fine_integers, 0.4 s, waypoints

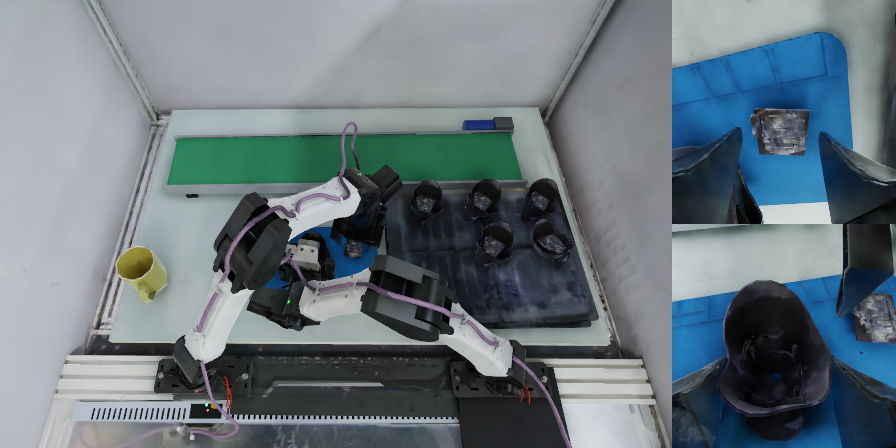R 266 87 27, 96 -17 -23, -17 -99 2, 76. L 309 -11 31, 24 1 -97, -21 -98 -6, 61. Camera -173 9 950, 50 2 -86, 1 -100 -2
26642,8717,2658,23636,-1792,18653,7566,30850,-1139,3058,-30615,3385,-3766,6114

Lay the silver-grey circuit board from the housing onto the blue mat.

26638,8731,2683,23648,-1807,18658,6180,30791,-1181,2541,-30586,3392,-3649,6280
